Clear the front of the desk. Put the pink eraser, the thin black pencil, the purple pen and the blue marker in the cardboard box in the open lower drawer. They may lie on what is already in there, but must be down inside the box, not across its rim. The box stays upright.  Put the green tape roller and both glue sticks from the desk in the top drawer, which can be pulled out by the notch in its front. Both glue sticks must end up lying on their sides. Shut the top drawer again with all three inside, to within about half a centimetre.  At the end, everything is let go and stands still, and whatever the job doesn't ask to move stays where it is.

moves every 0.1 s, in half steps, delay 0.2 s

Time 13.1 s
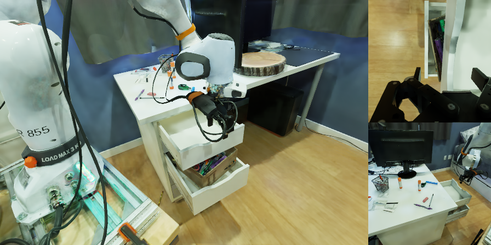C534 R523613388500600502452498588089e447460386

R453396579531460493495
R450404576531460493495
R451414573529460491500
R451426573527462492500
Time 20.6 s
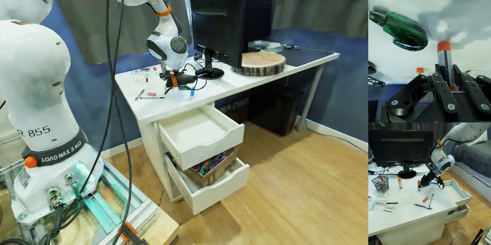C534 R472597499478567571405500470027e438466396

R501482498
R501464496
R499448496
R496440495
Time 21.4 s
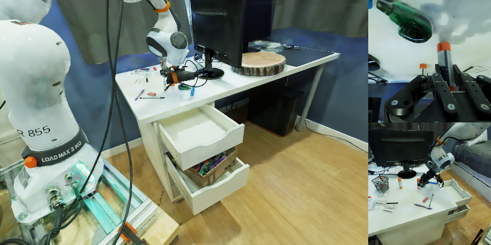C534 R474593501479567571404500472027e438465395

R486476481
R485478479
R486478481
R487478483
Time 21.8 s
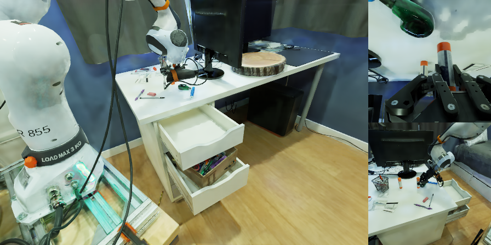C534 R474592501479567571404500472027e438464395

R490480486
R491488490
R494496495
R498502499
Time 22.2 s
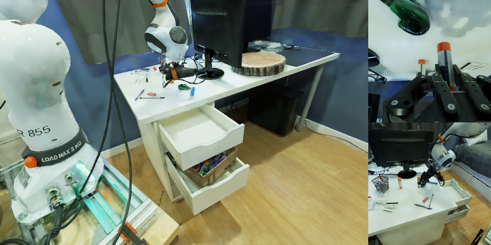C534 R473589499478568570404500470027e437461393

R501506502
R503504503
R503504503
R504504505
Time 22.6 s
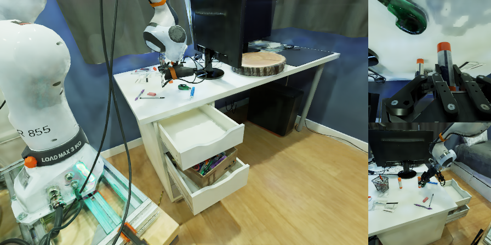C534 R472588498478568570405500470027e436460392

R504504505
R504504505
R504504505
R504504505
R504504505
R504504505
R502504506
R502502506
R505502490496504501490
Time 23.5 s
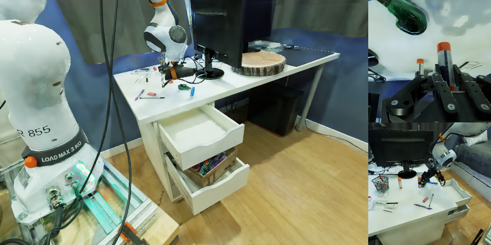C534 R472588498478568570405499470027e436460392

R508502472491508505490
R515500445480516508490
R518500421472520511490
R518496402466524512490
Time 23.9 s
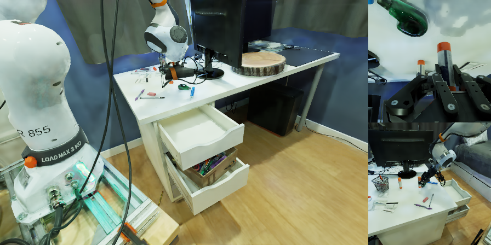C534 R473589497478569569404497472027e437461392

R516488393466526512490
R512480388464528511490
R509478384464528511490
R507478385464528511490
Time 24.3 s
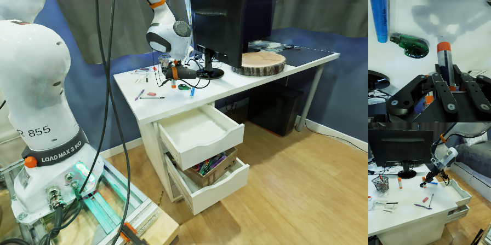C534 R478592487479578559402486483027e436459390

R507478385466528512490
R507480387466530512490
R506480388466528512490
R502480389467528514490
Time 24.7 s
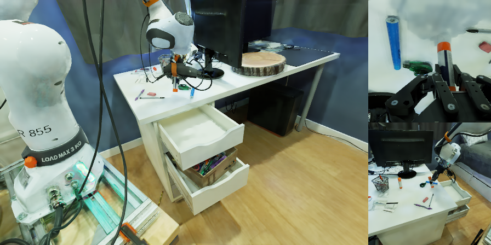C534 R482592472480587546402478499027e435454386

R500480391467528516490
R499480392467528516490
R499480394469528516490
R498482396469526516490
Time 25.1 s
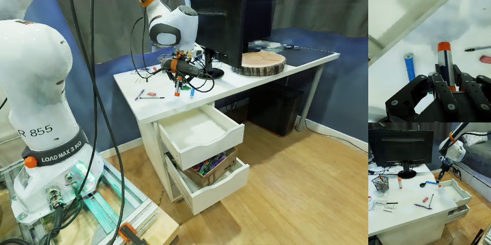C534 R486592457480593531405474517027e434451382

R496482397470526518490
R496488399468528518490
R498494403466530519490
R495504409464530519490
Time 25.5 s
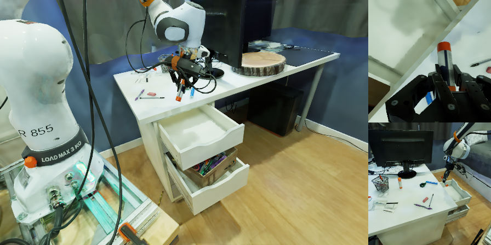C534 R489591442477596517410472535027e434449379

R494514418463530517490
R496530432462530518490
R499546442462530518490
R501562454460530519490
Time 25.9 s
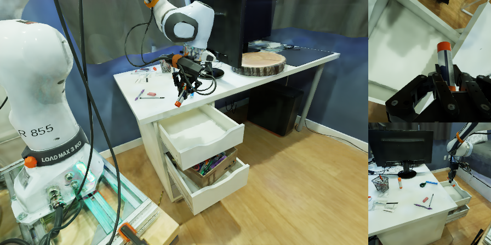C534 R490592428469595503420473553027e436450379

R501576462457530517490
R500586471457528517490
R498594480459528517490
R497598490462526518490
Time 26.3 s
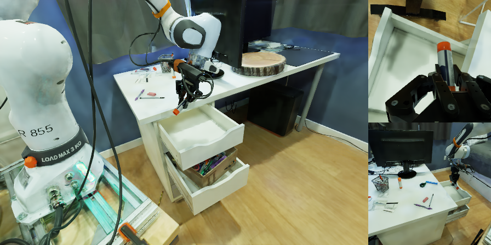C534 R489600419461591489432479570027e439456386

R494600500463526517490
R492602507466526519490
R491602511466528519490
R492600515474524516490
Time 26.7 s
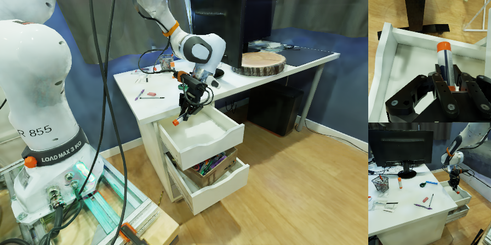C534 R488613415452585476442491581027e445470396

R493596517481522514490
R494568521491516511490
R494558523497512509490
R494548527502510508490
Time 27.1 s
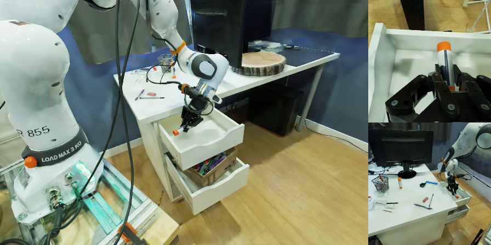C534 R488627413445577468450502587027e451486403

R492544530506508506490
R489540526506508506490
R491534526506508505490
R490530524507508504490
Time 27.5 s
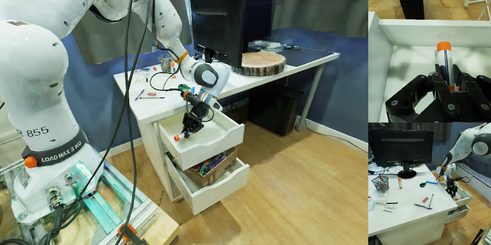C534 R488635413444576466451503587027e453494404

R491526526507508504490
R493524525507508504490
R493524525507508504490
R493524525507510502490
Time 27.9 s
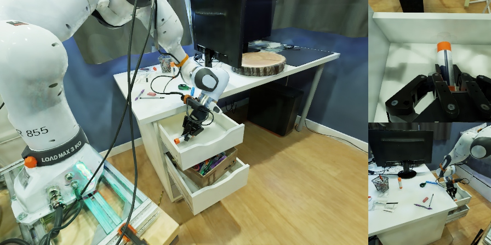C534 R488639413444575465451504587027e454497405

R493520525507510502518
R493516525509508502518
R493510525509508502518
R493508525509508502511
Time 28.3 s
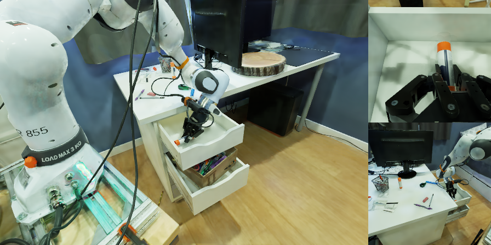C534 R488641413443575465452504587030e455499405

R493508525509508502500
R493508525509508502500
R495506518507506502500
R497504511504504501500
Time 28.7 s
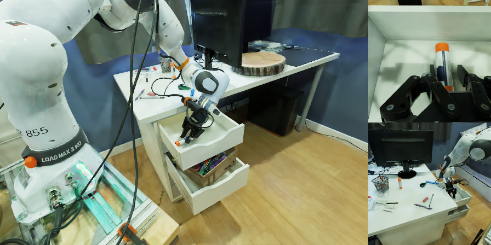C534 R487642414443575467452503588045e455500405

R500502506
hold
hold
hold
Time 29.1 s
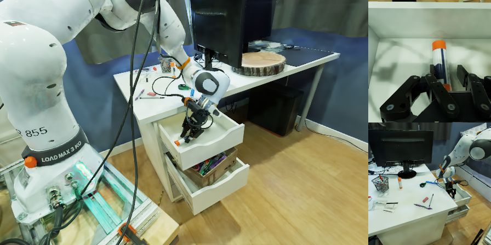C534 R487642416441575470455500589045e456500404

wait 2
R499476498
R499454498
R502410501504498499500
R504370499508494498500
R508340498517486495500
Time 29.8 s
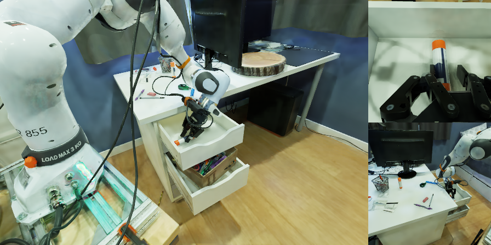C534 R488641417442576471455500589045e456498404

R507324496526476490500
R507322496534470488500
R506328494539466484500
R501340496541466483500
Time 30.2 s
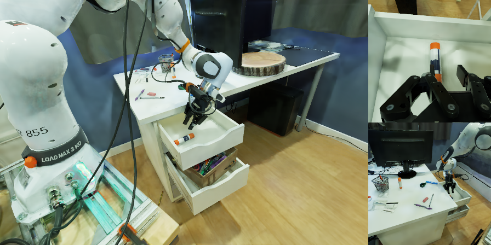C534 R493624422447581476450493586045e453484400

R497352497541466483500
R490370509539464484506
R487386519539464484506
R481410535538464482505
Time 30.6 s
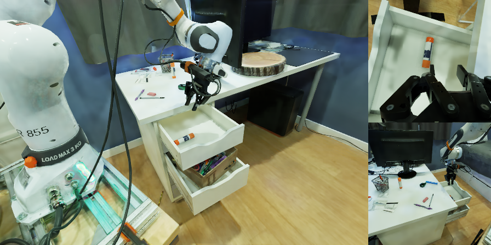C534 R498602426457590487437481575046e447465391

R478428544537466483500
R471450557535466483500
R467464564535468485500
R466478573533472486500
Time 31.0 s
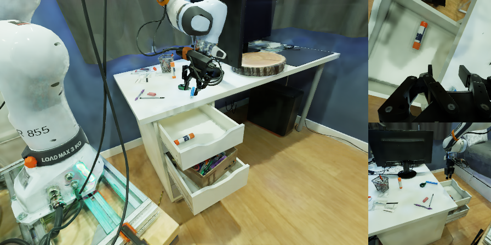C534 R499588435467595500424474560051e442454382

R466486575532474488500
R467492577530474489500
R467496577530474489500
R471498578529476487500
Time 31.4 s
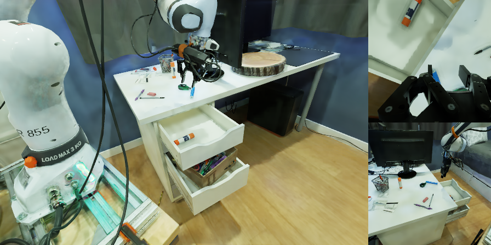C534 R496585449474596512415471545051e439451380

R474500579529476487500
R476504580528476487505
R481506581528476487505
R484510584528476487500
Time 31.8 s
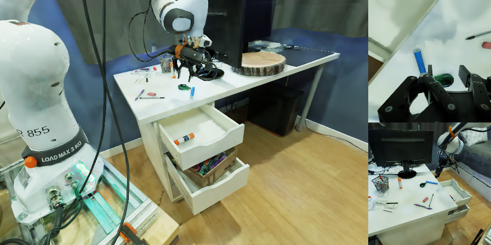C534 R492584463478594524409471531052e438452381

R487510590529474487500
R491512593529474487500
R491512595529474485500
R492512597529476485500
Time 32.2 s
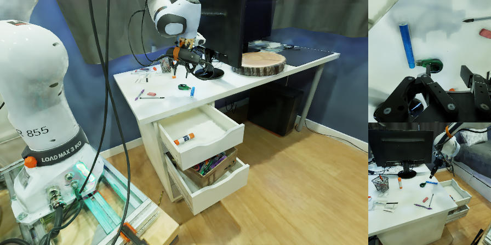C534 R489583476480591536405473517057e438453383

R492512598529476485500
R490510599529476485500
R493510600529476485500
R493510600529476485505
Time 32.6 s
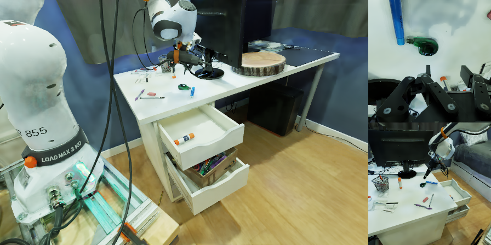C534 R486584490481586547403477503057e440457387

R493510602529476485505
R494512604529476485500
R493512600529476485500
R499512578523482487500
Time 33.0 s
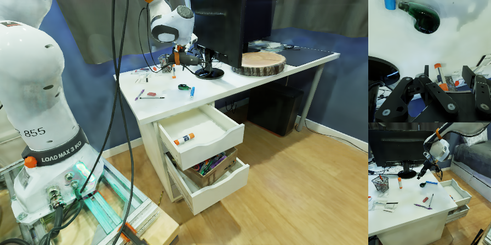C534 R483584504481580557402483490062e444463391

R500512569519484488500
R500510561517486488500
R497506559517488488500
R497506553515488489500
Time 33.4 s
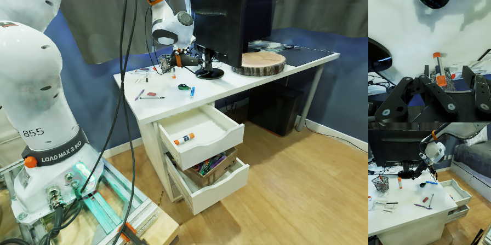C534 R482584515479574564403489480062e447469394

R498506540512490490500
R500506534510492491500
R499506530510492493500
R499506530510492493500
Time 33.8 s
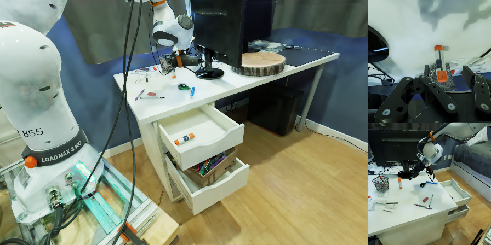C534 R481584521478571567403494476062e448473396

R498506528508492493500
R498506528508492493500
R496506528508492493500
R496506522506494494500
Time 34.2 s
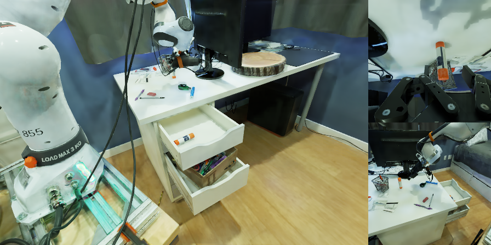C534 R481584524478569569404496473062e449475397

R496506516505496494500
R497506511505496494500
R498506509505496494500
R498504509503496495500
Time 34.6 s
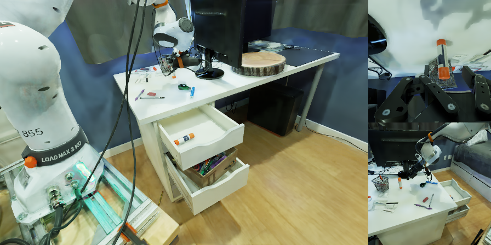C534 R481584526477568570404497472062e450476398

R498506507503496495500
R498504507503496495500
R497504505
hold
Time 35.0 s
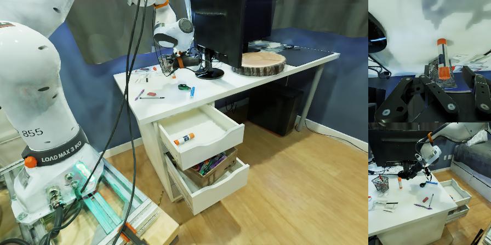C534 R481585527477567571404498471062e450477398

hold
hold
hold
hold
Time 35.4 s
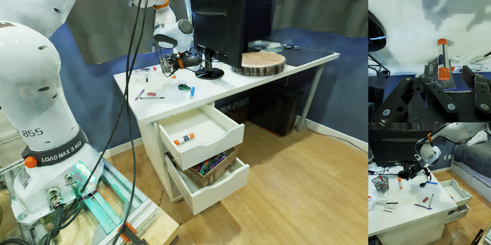C534 R481585527478567571405500470062e450478399

hold
R490508509
R482518522
R475536541
R473550554
R475560562
R480562565
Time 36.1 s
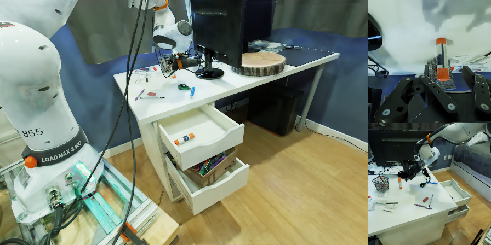C534 R478587530477566571405500470062e450480400

R488554558
R494544550
R501532539
R503522530
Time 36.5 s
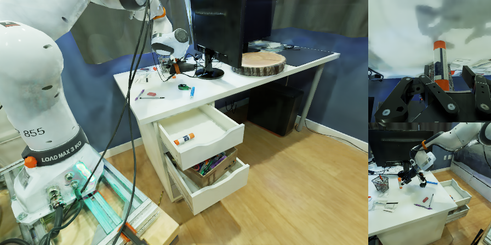C534 R474595537477566572405499470062e449489405

R504512520
R502508514
R500504508495500497460
R499502504495500497460
